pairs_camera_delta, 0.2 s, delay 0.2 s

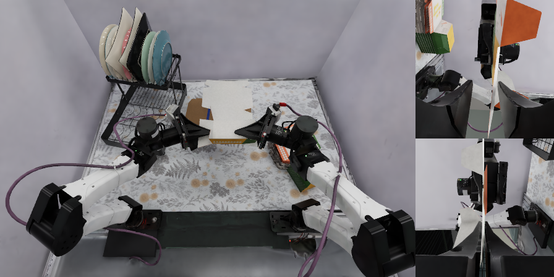R 99 -23 663, -90 -34 26, 3 54 84, 2. L 0 -14 680, 93 -31 20, -1 -58 -82, 33. Camera 849, -2 -52 -86

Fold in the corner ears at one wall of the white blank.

R: position x=+0 y=-1 z=-1 rotation rx=+0.3 ry=-0.2 rz=+0.0 grip=-2 | L: position x=+16 y=-14 z=-11 rotation rx=+2.6 ry=+0.0 rz=-1.5 grip=-6
